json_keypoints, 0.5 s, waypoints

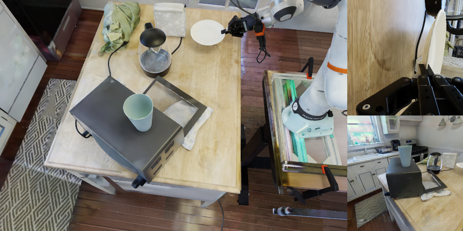R 353 -391 96, 88 6 -46, 46 4 89, 3. Camera 515 520 931, 5 -46 -89, -100 -9 -1
{"arm": {"points": [247.2, -398.1, 151.9, 347.9, -391.0, 86.0, 358.7, -390.2, 106.8]}}

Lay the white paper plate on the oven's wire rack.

{"arm": {"points": [358.8, -253.1, 172.8, 440.2, -189.7, 110.7, 447.2, -184.3, 128.6]}}
